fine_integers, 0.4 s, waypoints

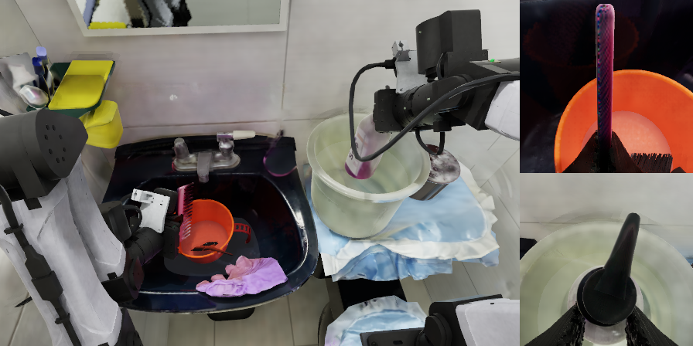R 362 -215 284, 67 -1 -75, -1 -100 0, 28. L 295 195 73, 75 -40 -53, -41 -91 10, 6. Camera -52 52 667, 61 -6 -79, -8 -100 1
36213,-21478,28358,29295,-116,11174,2799,29504,19541,7333,24794,-4673,13290,595

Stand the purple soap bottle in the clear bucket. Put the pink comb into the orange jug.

36809,-21318,22898,28983,-71,12338,0,29666,19435,5786,24790,-4841,13632,0
